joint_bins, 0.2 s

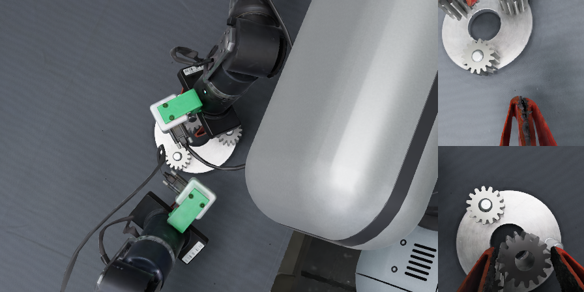R joints 9 152 -41 -53 -90 58, 301 -47 71, 28 29 -91, 74 -67 2, 42. L joints -9 134 -44 34 57 20, 266 81 66, -1 -55 -83, -94 29 -18, 0. Camera 189 119 960, 6 -16 -99, -93 -36 0

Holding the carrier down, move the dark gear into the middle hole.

126 129 127 126 127 127 83 124 128 122 119 126 124 0
